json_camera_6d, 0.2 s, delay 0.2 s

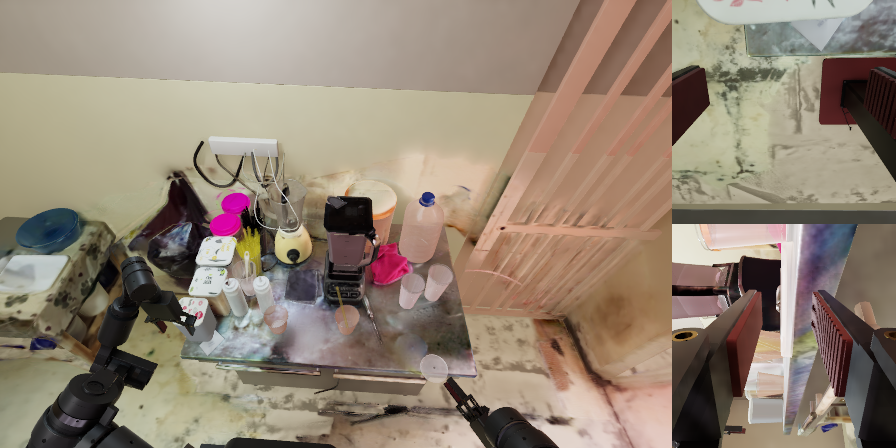R 402 564 1151, -51 -63 58, -1 68 73, 31. L -519 356 1084, -3 69 72, 100 8 -4, 86. Camera 1228, 2 -68 -74
{"right": {"position": [0.402, 0.564, 1.151], "rotation": [0.858, -0.373, 0.352, -0.006, 0.679, 0.734], "gripper": 0.031}, "left": {"position": [-0.519, 0.356, 1.084], "rotation": [0.083, -0.718, 0.691, 0.996, 0.079, -0.038], "gripper": 0.086}}

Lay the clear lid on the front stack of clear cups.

{"right": {"position": [0.393, 0.556, 1.158], "rotation": [0.859, -0.370, 0.353, -0.009, 0.679, 0.734], "gripper": 0.000}, "left": {"position": [-0.519, 0.356, 1.084], "rotation": [0.083, -0.718, 0.691, 0.996, 0.079, -0.038], "gripper": 0.086}}
